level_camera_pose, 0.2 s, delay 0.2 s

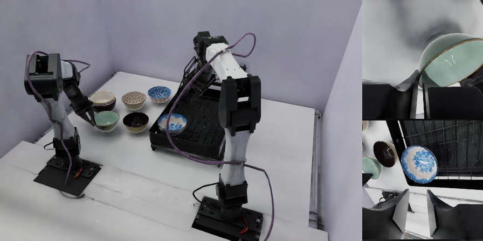R 35 568 914, -18 88 43, 76 41 -51, 29. L -378 753 988, 27 96 9, 82 -28 50, 6. Camera 820, 0 60 80, 100 0 0
R509642478482588543576541449029 L406688497527596509582472550006

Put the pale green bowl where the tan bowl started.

R509642478482588543576541449030 L428663492524595520589470535000
